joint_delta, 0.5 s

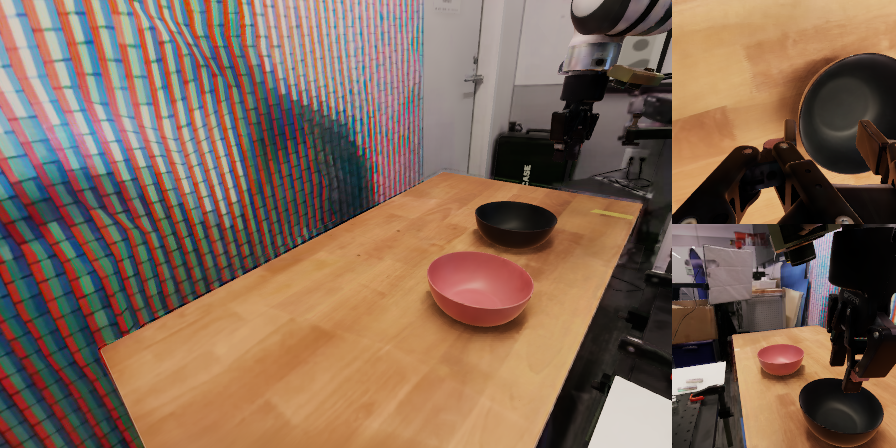R joints -5 -5 -19 -139 9 131 -19, 427 -166 193, -1 15 -99, 19 97 15, 44. Camera 198 678 416, 71 -56 -43, -65 -75 -8

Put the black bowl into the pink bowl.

R508578502512559569456500
